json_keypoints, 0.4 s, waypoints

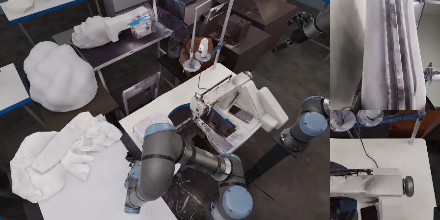R 375 -371 563, 51 -1 -86, 0 -100 1, 87. L 567 364 83, 55 -83 -9, 8 -6 100, 63. Camera 66 626 1201, 46 -35 -81, -62 -79 -1
{"right": {"points": [313.6, -370.4, 666.3, 375.1, -317.6, 562.8, 375.3, -425.0, 563.9]}, "left": {"points": [501.0, 464.2, 94.1, 570.0, 362.0, 124.4, 563.4, 366.9, 41.5]}}

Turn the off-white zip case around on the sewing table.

{"left": {"points": [500.7, 467.7, 90.9, 567.2, 365.9, 100.4, 563.6, 368.9, 57.0]}}
